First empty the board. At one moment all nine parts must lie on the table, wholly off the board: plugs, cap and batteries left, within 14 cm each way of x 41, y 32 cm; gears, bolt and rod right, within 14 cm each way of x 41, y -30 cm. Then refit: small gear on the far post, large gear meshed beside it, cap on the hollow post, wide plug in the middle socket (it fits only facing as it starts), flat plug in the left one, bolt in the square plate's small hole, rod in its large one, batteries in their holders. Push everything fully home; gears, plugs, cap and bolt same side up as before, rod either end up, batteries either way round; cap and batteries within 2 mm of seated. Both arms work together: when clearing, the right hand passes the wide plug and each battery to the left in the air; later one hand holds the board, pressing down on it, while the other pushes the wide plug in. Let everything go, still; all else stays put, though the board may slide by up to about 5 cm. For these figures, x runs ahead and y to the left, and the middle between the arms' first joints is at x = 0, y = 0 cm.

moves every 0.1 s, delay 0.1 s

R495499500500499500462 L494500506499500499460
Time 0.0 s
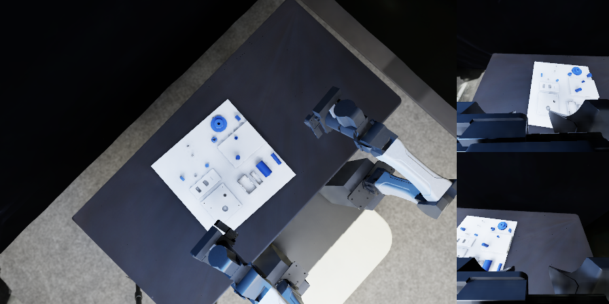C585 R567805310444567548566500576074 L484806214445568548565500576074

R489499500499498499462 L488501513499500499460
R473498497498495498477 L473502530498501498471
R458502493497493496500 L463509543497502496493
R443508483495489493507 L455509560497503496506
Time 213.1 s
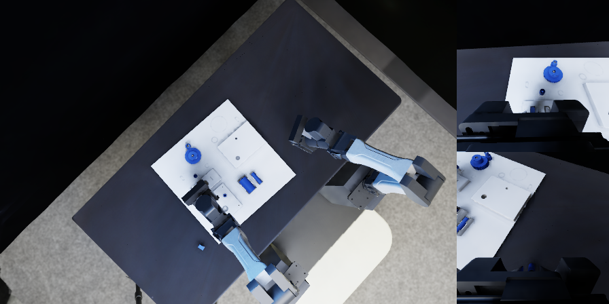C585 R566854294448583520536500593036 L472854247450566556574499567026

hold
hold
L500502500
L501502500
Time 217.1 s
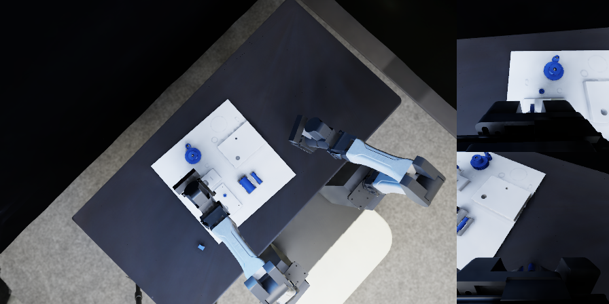C585 R566854294448583520536500593036 L472849247463584539574501567009

L493496507496500495500
L494496507497500495500
L494496506497500495500
L495497505497500495500
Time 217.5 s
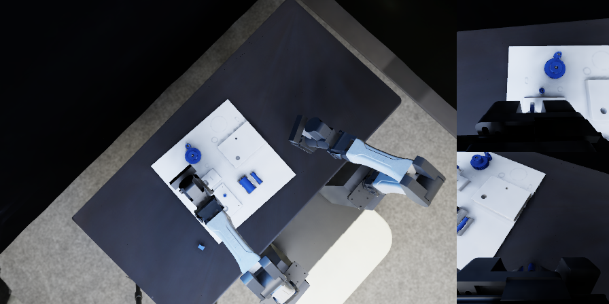C585 R566854294448583520536500593036 L472849247469590532574501567009

L497500502498499496500
L500502500499499496500
L499503500
L497503502
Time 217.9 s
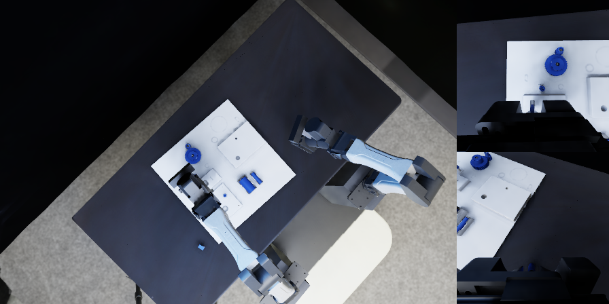C585 R566854294448583520536500593036 L473850246473592529574501567009

L496504504
L496505504
L496504504
L496503504
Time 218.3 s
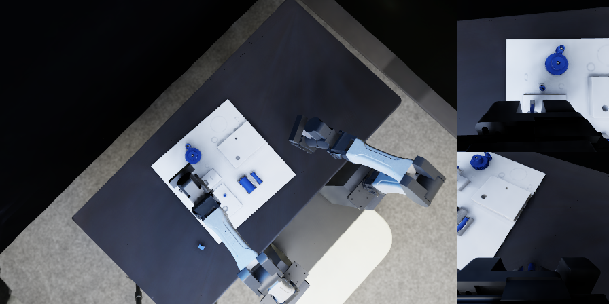C585 R566854294448583520536500593036 L473851246473592528574501567009

L496501504
L496501504
L496501504
L496500505
L496498505
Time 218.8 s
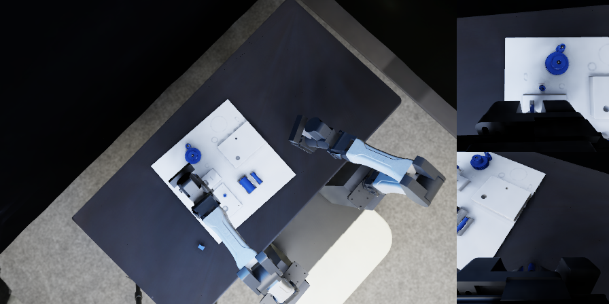C585 R566854294448583520536500593036 L473852246474592528574500567009

L496496504
L497496502
L498498500
hold
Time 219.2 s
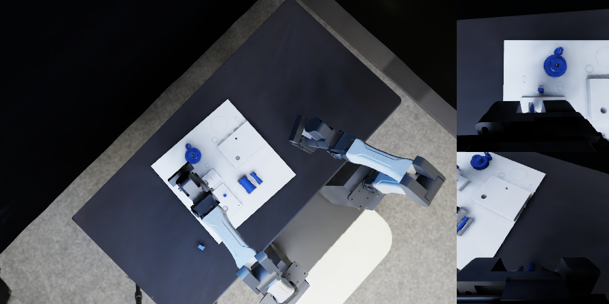C585 R566854294448583520536500593036 L473852248474592530574499567009

L498500499
L498500499
hold
hold
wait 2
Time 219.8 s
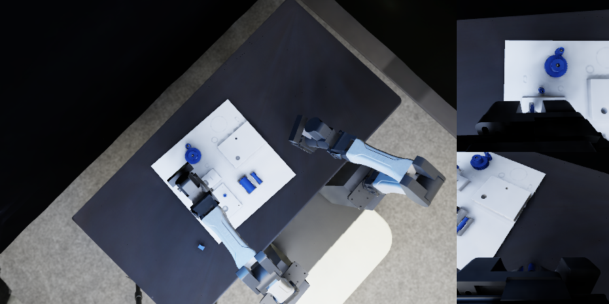C585 R566854294448583520536500593036 L472851248474592530574499567009

hold
L497497503500501501500
L494494507501501502500
L495493506499500500500
L498495501497500498500
L501499498495500497500
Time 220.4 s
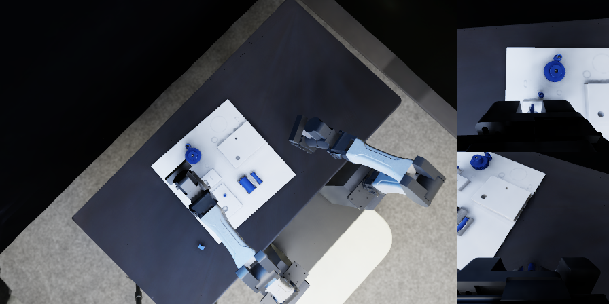C585 R566854294448583520536500593036 L470849250473591531574499567009

L502503496495501496500
L501503497495500496500
L500503499495501496500
L499502500495501496500
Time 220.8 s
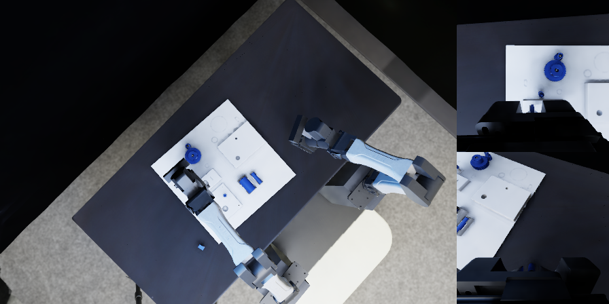C585 R566854294448583520536500593036 L470849250477594526574499567009

L499502500494501496500
L500503499494501495500
L500503498494501495500
L501503497494501495500
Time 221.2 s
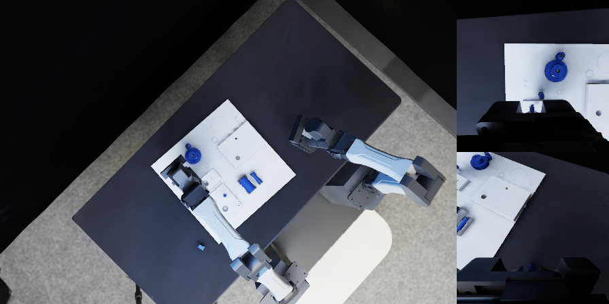C585 R566854294448583520536500593036 L470849250482596521574500567009

L502503496494501495500
L503503496494501495500
L503503496494501495500
L506504492494501495500
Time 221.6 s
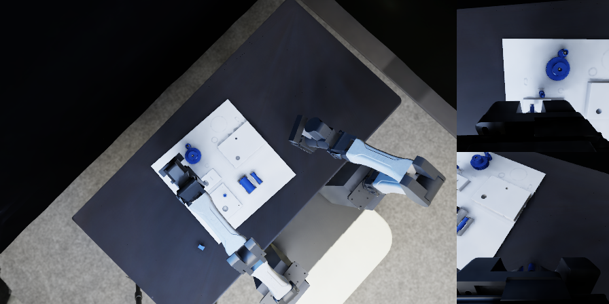C585 R566854294448583520536500593036 L470849250487598514574500568009

L509506488494501495500
L509506489495501496500
L506507492496501497500
L505509493497501497500
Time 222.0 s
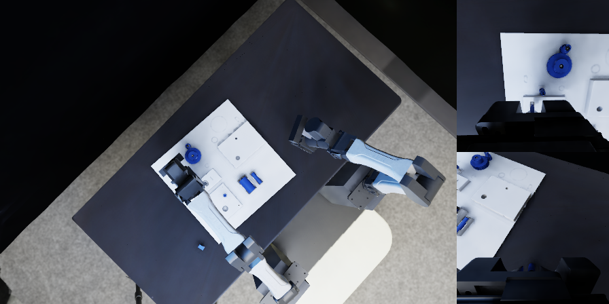C585 R566854294448583520536500593036 L471849249489599512574500568009

L505510494497501498500
L505510494497501497500
L506510493497501497500
L506510493497501497500
L506510493496501497500
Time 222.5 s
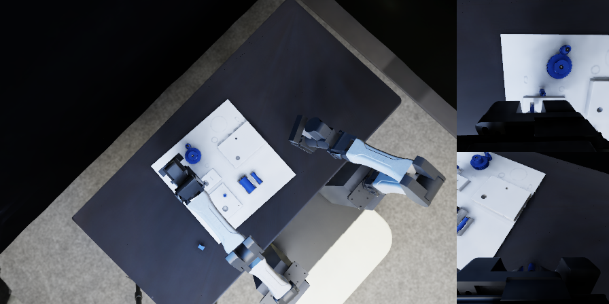C585 R566854294448583520536500593036 L471849249489599513574500568009

L506509492496501497500
L505507493497501497500
L505506494497501498500
L503503497
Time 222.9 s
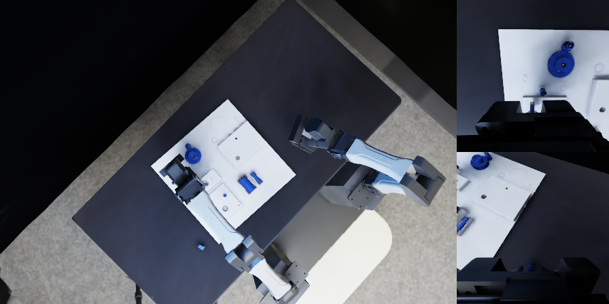C585 R566854294448583520536500593036 L472851248491599510574500568009

L502501498
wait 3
L500500500
L500501500
L500502501
L500503500
L500504501
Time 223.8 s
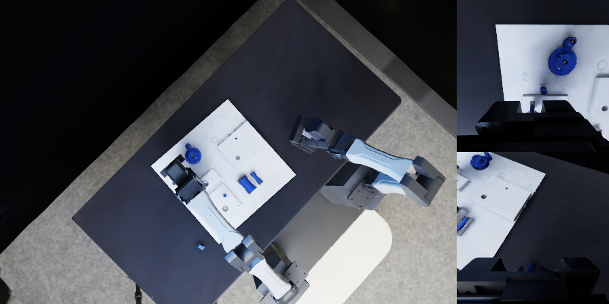C585 R566854294448583520536500593036 L472852247492599509574500567009

L500504501
L498503503
L498503503
L497502504
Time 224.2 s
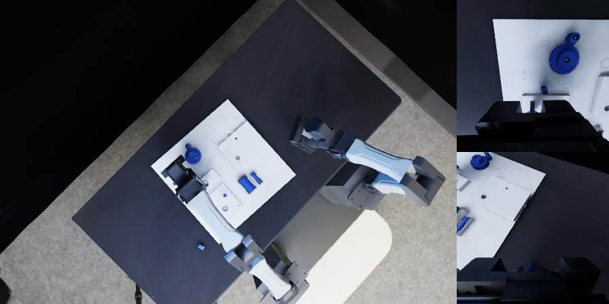C585 R566854294448583520536500593036 L473853246492599509574500567009

L497502504
L497502504
L497502504
L497502504
L497502504
L497502504
L498502504
L498501503
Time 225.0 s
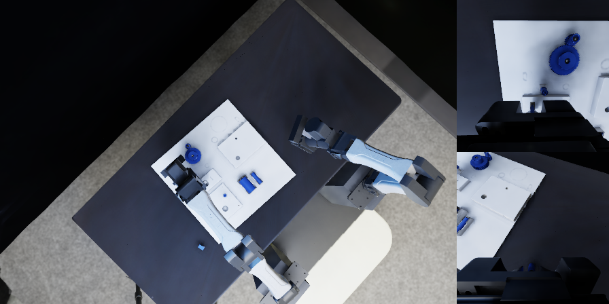C585 R566854294448583520536500593036 L472853247492599509574500567009

L499501502
hold
hold
hold
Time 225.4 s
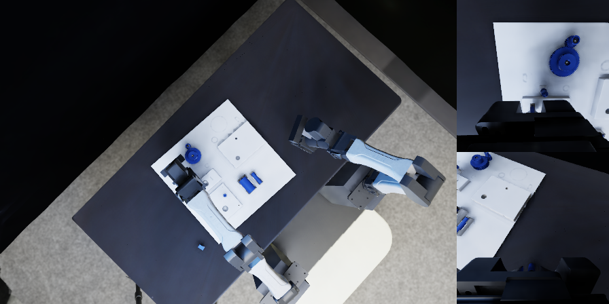C585 R566854294448583520536500593036 L472854247492599510574500567009

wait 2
L502499499
L503499497
L504498496
L506497494500500500500
L506494494501500501500
L505490495503500502500
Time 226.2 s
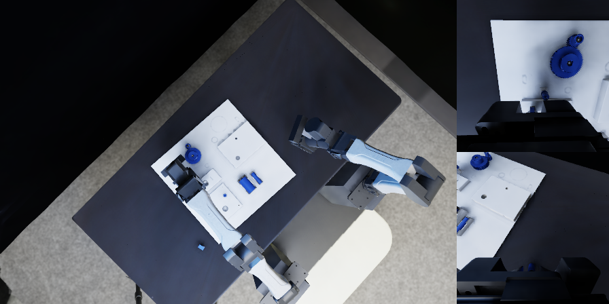C585 R566854294448583520536500593036 L472857247491599510574500567009

L503487497504500503500
L502487498504500503500
L502487498503500503500
L501487499503500503500
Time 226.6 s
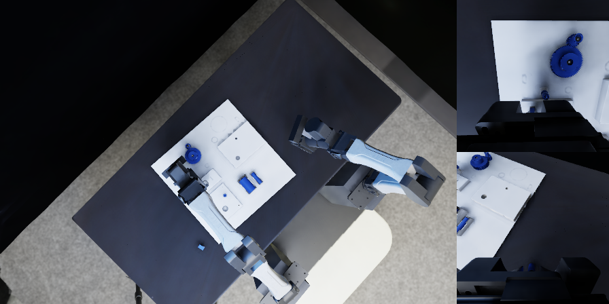C585 R566854294448583520536500593036 L472857247489599512574500567009

L500487500503500503500
L500487501504500503500
L499487501504500503500
L499487501504500503500
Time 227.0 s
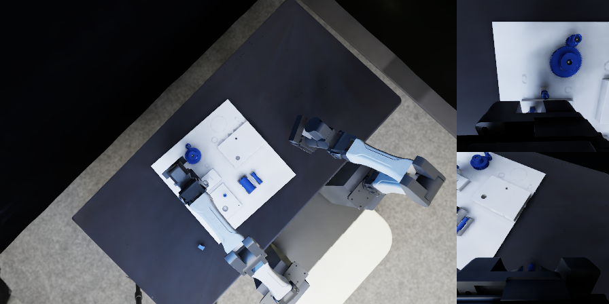C585 R566854294448583520536500593036 L472857247488598514574500567009

L499487502503500503500
L498487502503500503500
L498487501503500503500
L498487502503500503500
L499488502503500503500
L499487502503500503500
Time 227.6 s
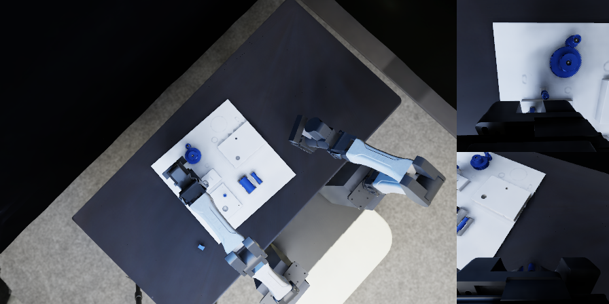C585 R566854294448583520536500593036 L472857248487598514574500567009

L500488500503500502500
L500488500
L500489500
L500491500
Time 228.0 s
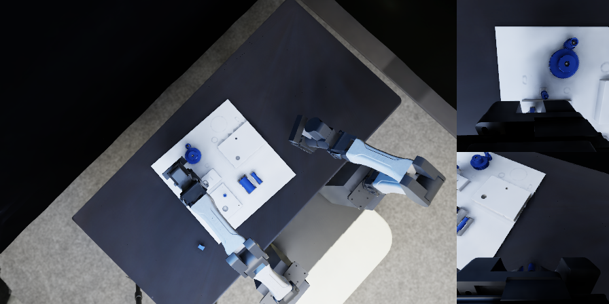C585 R566854294448583520536500593036 L471855248486598517574500567009

L500496500
hold
L501501499
L501501499
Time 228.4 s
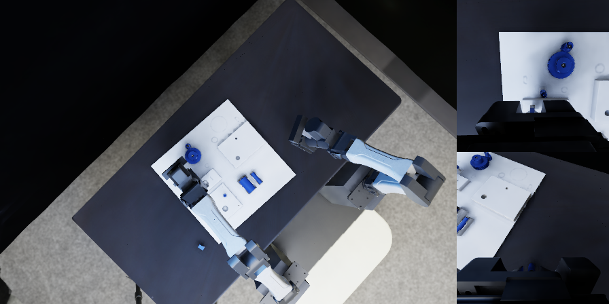C585 R566854294448583520536500593036 L471853248485597517574500567009

L501501499
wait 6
L500498500
L499494501501500501500
L498489502502500502500
L497485503503500503500
L496483504505500504500
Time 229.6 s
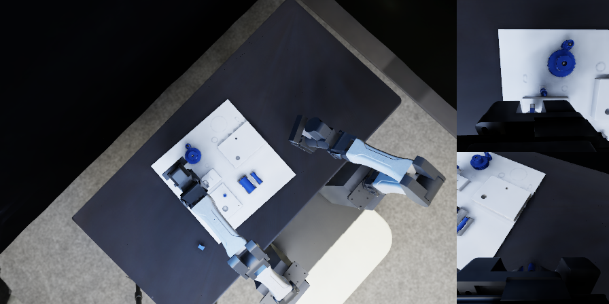C585 R566854294448583520536500593036 L472853247485597517574500567009

L495481505506500506500
L495485505507500506500
L496491504507500506500
L498495502507500506500
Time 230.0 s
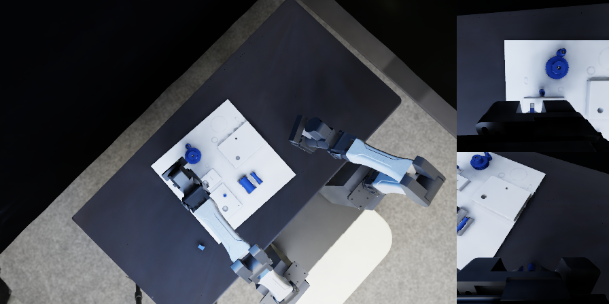C585 R566854294448583520536500593036 L470848249479595524574499567009

L499497501507500506500
L499496500507500507500
L499495501507500507500
L500496499507500507500
